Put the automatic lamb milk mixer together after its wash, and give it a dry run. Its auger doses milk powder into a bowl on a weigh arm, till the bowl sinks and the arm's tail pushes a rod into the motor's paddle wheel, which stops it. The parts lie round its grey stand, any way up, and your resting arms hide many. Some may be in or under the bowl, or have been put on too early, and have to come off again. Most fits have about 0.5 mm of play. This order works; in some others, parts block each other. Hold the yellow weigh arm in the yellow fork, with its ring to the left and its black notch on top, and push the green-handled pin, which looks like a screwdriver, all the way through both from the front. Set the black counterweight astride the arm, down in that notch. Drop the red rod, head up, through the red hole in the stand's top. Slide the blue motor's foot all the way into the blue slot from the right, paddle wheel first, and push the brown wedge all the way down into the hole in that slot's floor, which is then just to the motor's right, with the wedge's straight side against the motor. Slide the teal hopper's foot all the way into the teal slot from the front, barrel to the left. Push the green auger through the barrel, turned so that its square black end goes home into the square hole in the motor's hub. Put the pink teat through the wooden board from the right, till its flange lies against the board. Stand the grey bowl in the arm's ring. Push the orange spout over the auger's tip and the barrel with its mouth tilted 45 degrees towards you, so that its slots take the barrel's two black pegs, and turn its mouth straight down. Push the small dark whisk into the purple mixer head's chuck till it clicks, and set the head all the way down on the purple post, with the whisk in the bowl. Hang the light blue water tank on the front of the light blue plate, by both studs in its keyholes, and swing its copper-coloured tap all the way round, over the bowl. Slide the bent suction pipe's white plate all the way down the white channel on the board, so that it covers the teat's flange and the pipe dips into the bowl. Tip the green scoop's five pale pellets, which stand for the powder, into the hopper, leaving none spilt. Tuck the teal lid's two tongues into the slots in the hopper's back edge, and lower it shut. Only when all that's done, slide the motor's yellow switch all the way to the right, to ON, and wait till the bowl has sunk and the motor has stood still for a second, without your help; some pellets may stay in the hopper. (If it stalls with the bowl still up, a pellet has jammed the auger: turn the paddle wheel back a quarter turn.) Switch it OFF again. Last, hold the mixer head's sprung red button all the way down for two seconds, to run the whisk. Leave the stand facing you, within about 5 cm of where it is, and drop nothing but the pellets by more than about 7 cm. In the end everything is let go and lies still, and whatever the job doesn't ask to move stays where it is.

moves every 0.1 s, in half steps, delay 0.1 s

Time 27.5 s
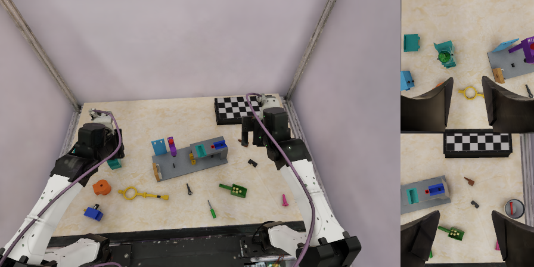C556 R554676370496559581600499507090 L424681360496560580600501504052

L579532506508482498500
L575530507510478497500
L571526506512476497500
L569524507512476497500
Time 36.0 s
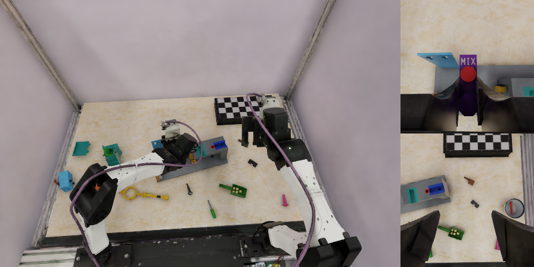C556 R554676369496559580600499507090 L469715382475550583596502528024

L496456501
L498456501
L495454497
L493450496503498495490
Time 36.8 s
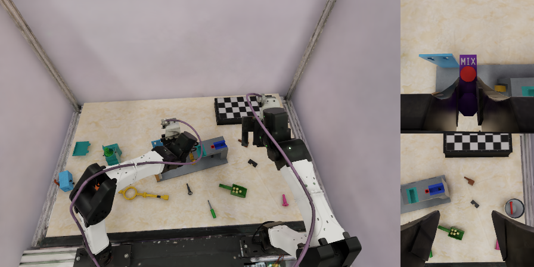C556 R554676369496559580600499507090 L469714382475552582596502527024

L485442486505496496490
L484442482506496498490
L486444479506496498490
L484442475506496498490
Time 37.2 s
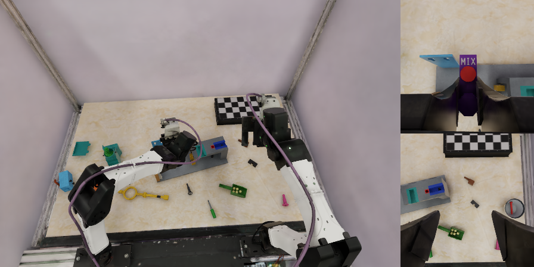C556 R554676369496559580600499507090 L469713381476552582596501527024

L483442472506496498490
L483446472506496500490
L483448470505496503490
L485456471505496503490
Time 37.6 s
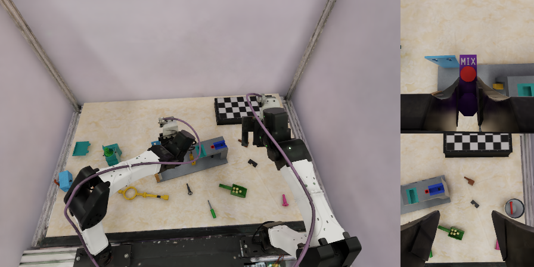C556 R554676369496559580600499507090 L468709380477552582596500527024

L487468477504496501490
L489470482506494500490
L488470487508494498490
L490470488508494498490
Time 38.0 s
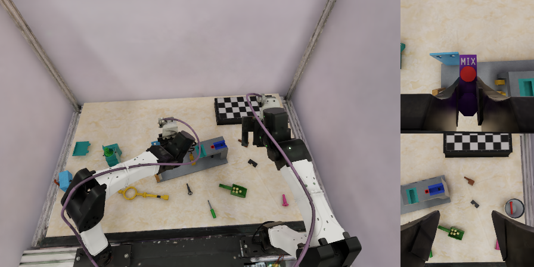C556 R554676369496559580600499507090 L468708378477553582597502526024

L491470490508494498490
L491470490508494498490
L491474492508494498490
L493482496506496498490
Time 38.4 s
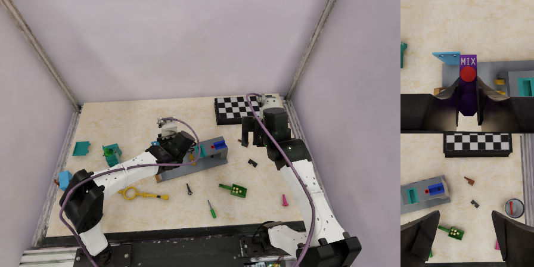C556 R554676369496559580600499507090 L468705377476551582596501527024

L493496498
L498508499
L500510500
L502506501
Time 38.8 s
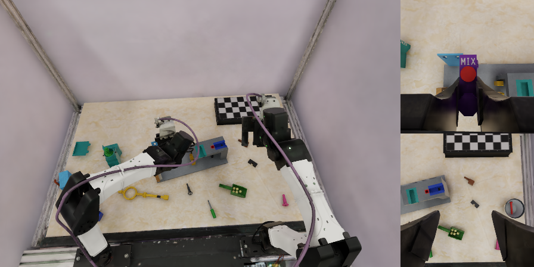C556 R554676369496559580600499507090 L467703376475550583596500529024

L502506501
L502506501
L502506501
L502506501
L502506501
L502506501
L502504501
L502504501
L502504501
L502504501
L502504501
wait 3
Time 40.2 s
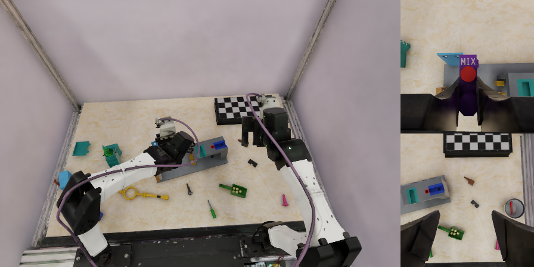C556 R554676369496559580600499507090 L467704376475550583596500529024

hold
L474486495495494497490
L447474490490490495490
L438470489490488493490
L421462486488484489490
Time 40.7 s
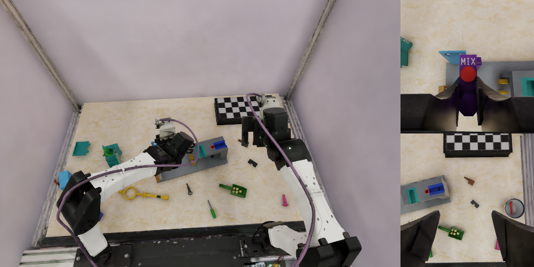C556 R554676369496559580600499507090 L464705375473553581596503529024

L410456485491482484490
L415460481491484484490
L414482477489484484490
L412510471486484487490
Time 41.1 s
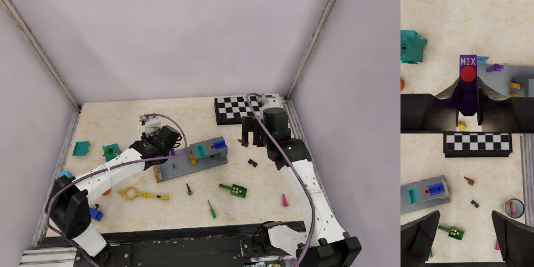C556 R554676369496559580600499507090 L453701374469557576593501537024

L418528468482486489490
L423546471482486489490
L434552474484488488490
L443550477488488487490
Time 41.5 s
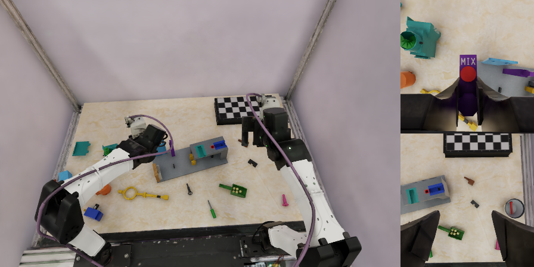C556 R554676369496559580600499507090 L440706371465565568590502544024

L456556486492488486490
L467560495497488484490
L475556499500490485490
L482560501500490485490
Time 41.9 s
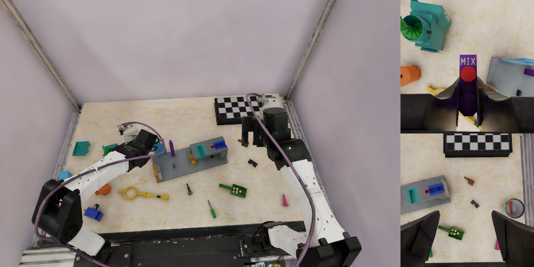C556 R554676369496559580600499507090 L432717367463571560587505549024

L488558508500490487490
L492558509500490487490
L494552508501492489490
L495542506502492491490
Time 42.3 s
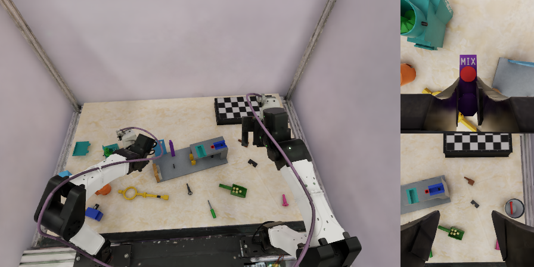C556 R554676369496559580600499507090 L430726367463573557586504551024

L496530507504492491490
L496528507502494491490
L495526506502494491490
L494526502500494494490
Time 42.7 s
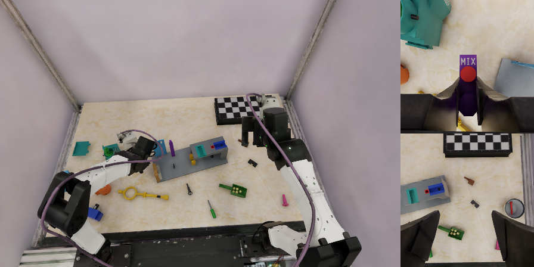C556 R554676369496559580600499507090 L430731367463574556585502552024

L494526502500494494490
L494526502500494494490
L494524500500494494490
L494516500501494496490
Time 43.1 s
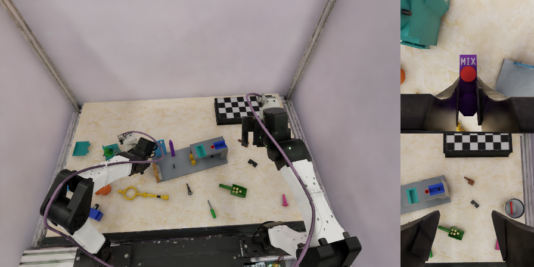C556 R554676369496559580600499507090 L430734368464575556585502553024

L494510500501494496490
L494506502501494496490
L494506502501494496490
L494506502501496496490
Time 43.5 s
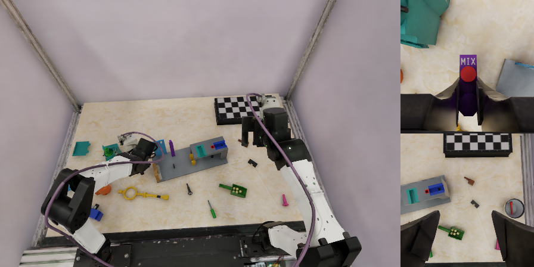C556 R554676369496559580600499507090 L430735368464575555584501554024

L494504500
L496504499
hold
hold
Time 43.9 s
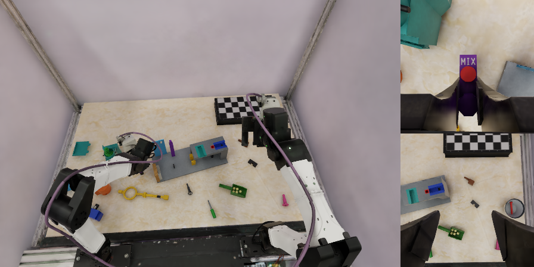C556 R554676369496559580600499507090 L429736368464575555583500555024

hold
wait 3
L498504501
L498508501
L498512501
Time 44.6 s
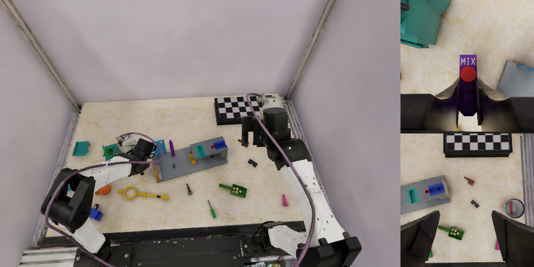C556 R554676369496559580600499507090 L429736368464575555583500555024

L498516501
L501518502502500501490
L499520502
L498522501
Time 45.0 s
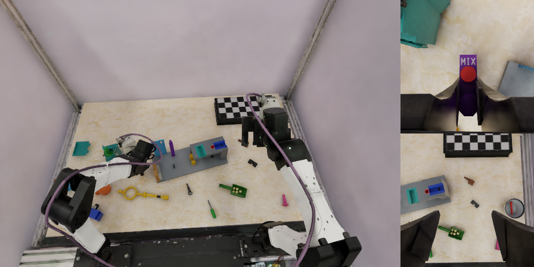C556 R554676369496559580600499507090 L429738367464575556583499555024

L499520502
L499518504
L499516504
L499516502
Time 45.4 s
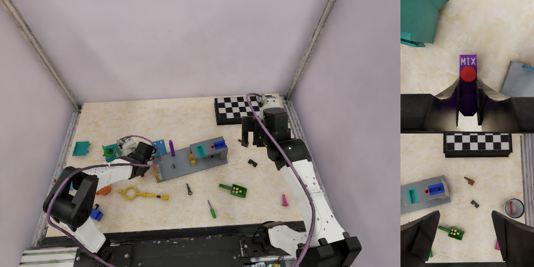C556 R554676369496559580600499507090 L429740367464575556583498555024

L498516501
L498514501
L498510501
L499506502
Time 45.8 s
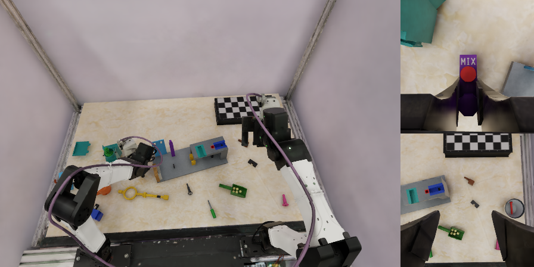C556 R554676369496559580600499507090 L429741367465575556583498555024

L498506501
L498508499
L498506499
L498506499
L498506499
L500500500500500500490
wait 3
L500500500500500500526
L502500499500500500526
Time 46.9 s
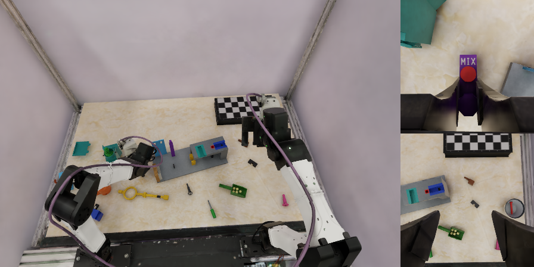C556 R554676369496559580600499507090 L429741368465574557583498555024

L500500500500500500524
hold
L497492505
L494486508
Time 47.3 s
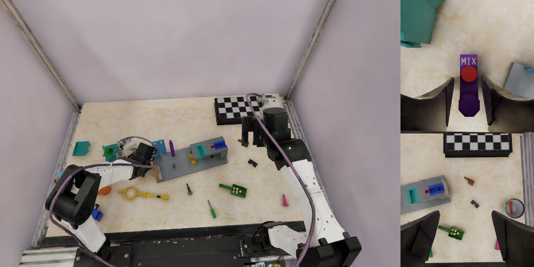C556 R554676369496559580600499507090 L429742368464575556583498555049

L489480514
L487472520
L484460530
L484446538
L491428532
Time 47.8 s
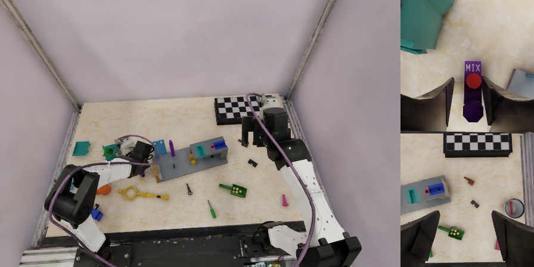C556 R554676369496559580600499507090 L426740370463574556582498557049

L499416517500506500500
L504430505498508501500
L504444499500506500500
L506462498500506500500
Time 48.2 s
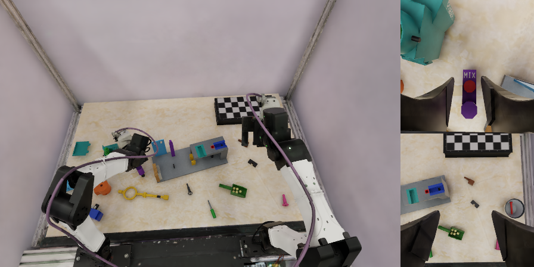C556 R554676369496559580600499507090 L425733373463574556582498558049

L506474498499506498500
L506474500
L507472504501506498500
L506472505
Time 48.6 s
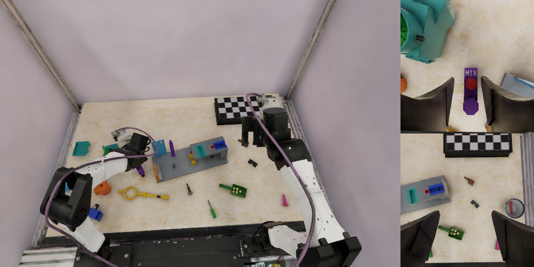C556 R554676369496559580600499507090 L425733372463575555582499557049

L506476507
L504486505
hold
L500504500
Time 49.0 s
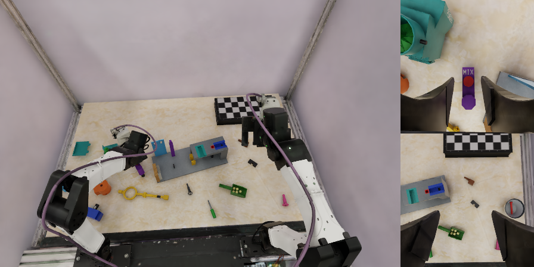C556 R554676369496559580600499507090 L426729373465574557583497555049

hold
hold
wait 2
R513520482497500497463
R529540462494500495463
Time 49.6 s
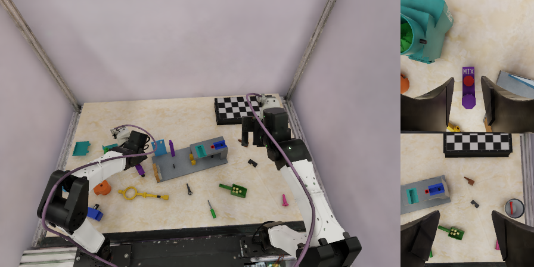C556 R554676369496559580600499507085 L426729373465575557583497555049

R537558448494502493473
R546574436486502489500
R544576435484502488500
R541576440479502485500
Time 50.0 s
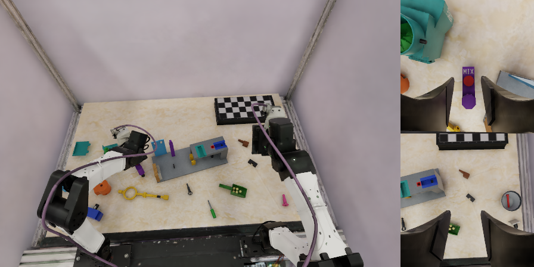C556 R559681362499560580600497504053 L426729373465575557583497555049

R542586431473502487500
R545590424469502486500
R546590422468502489500
R543590419468502491500
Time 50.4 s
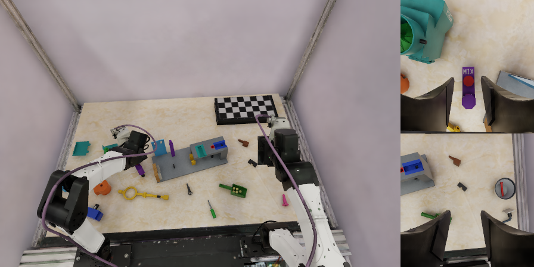C556 R566688354504565576600492501053 L426729373465575557583497555049

R540590417467500493500
R538590418467500495500
R538590418468498497500
R536592417467498501500
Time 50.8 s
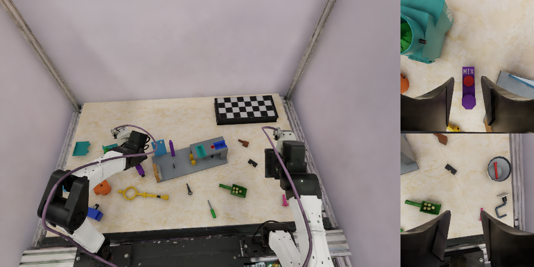C556 R573696344509571569599489498053 L426729373465575556583498555049

R532592418468496503500
R528592419471496507500
R523592420476494509500
R519590423479492513500
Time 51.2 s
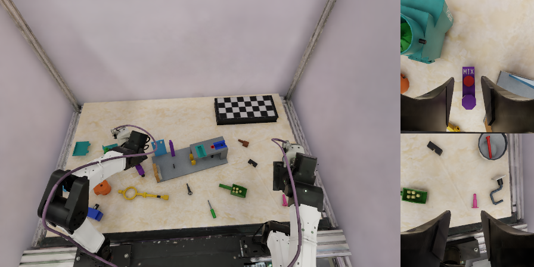C556 R581705334513577563599489493053 L426729373465575556583498555049

R517592428482490516500
R514592433486488517500
R505584444491486517500
R496580457494484516500
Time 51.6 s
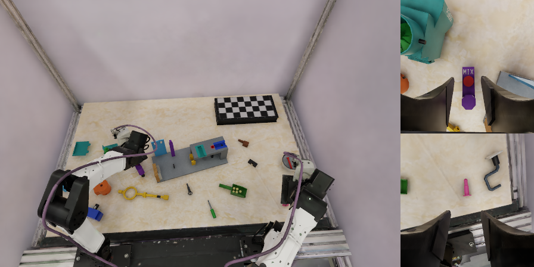C556 R589715323515581557599491486053 L426729373465575557583497555049

R490574472498482515500
R486572479498482515500
R485558486500484515500
R487548498501486510500
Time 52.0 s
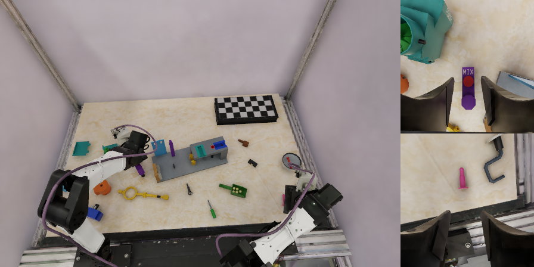C556 R591723318511582555599495488053 L426729373465575557583497555049

R485544505503488510500
R483546507503490510500
R483546505501492510500
R483542505501494510500
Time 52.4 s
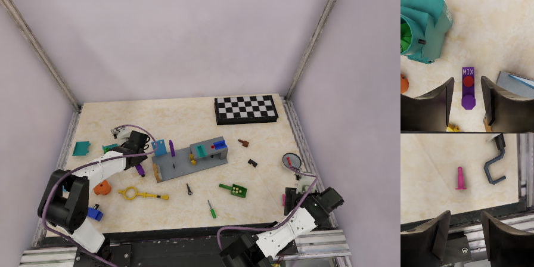C556 R593727318510582556599494490053 L426729373465575557583497555049

R483540505499494511500
R480542504499494511500
R478540502500494513500
R477536499500496513500
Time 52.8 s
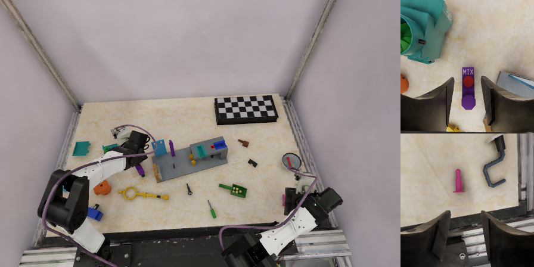C556 R594730320510582557599494491053 L426729373465575557583497555049

R476530497500496513500
R476526497500496513500
R474526495498496513500
R472526496498496513500
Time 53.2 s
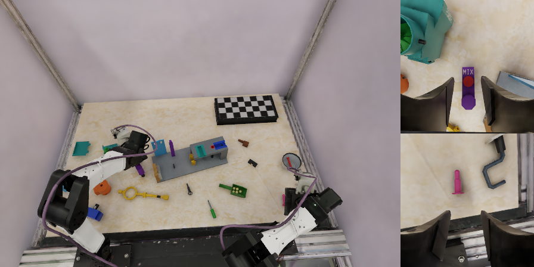C556 R594731320510581557599493491053 L426729373465575557583497555049

R476524495497496511500
R482514497498498509500
R489506499
R494502500
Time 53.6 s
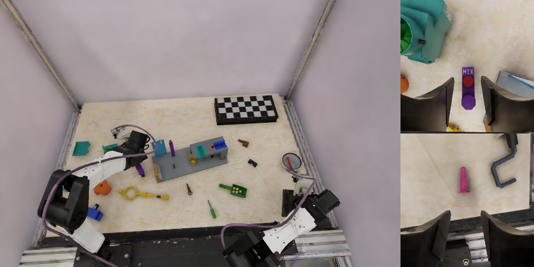C556 R592734319506582557600498492053 L426729373465575557583497555049

R496500499
hold
hold
hold
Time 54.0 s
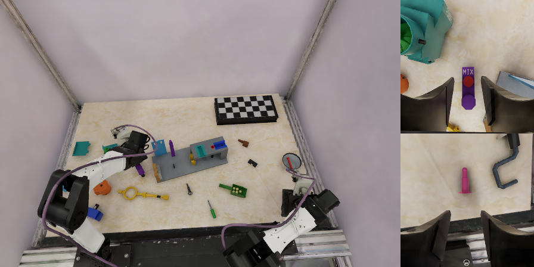C556 R591734320505582557600499493053 L426729373465575557583497555049

hold
hold
hold
hold
hold
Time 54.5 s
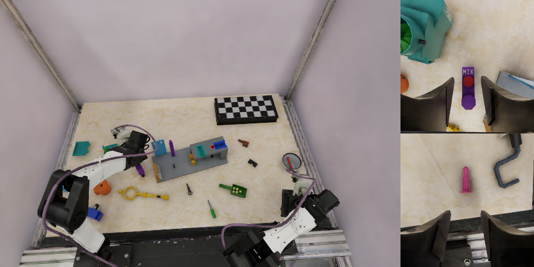C556 R591734319505582557600499493053 L426729373465575557583497555049

hold
R503514512499498498500
R506526521501496498500
R506528521
R514528521
R524520524504504491500
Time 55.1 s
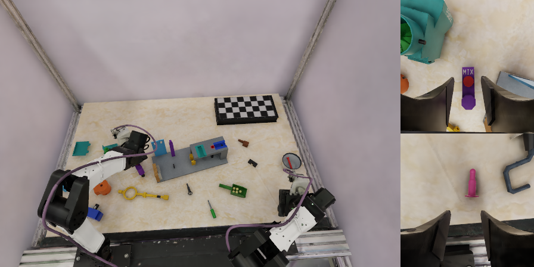C556 R589738321500583556600502497053 L426729373465575557583497555049

R526516524504504491500
R525516520502504491500
R525514515502506491500
R523514516501506489500
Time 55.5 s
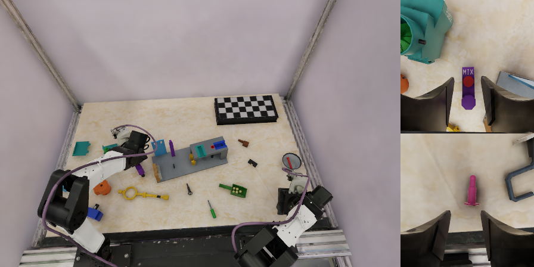C556 R589740324499583556600503498053 L426729373465575557583497555049

R522512512501506489500
R520512513502506491500
R522512512502506491500
R520508511502506491500
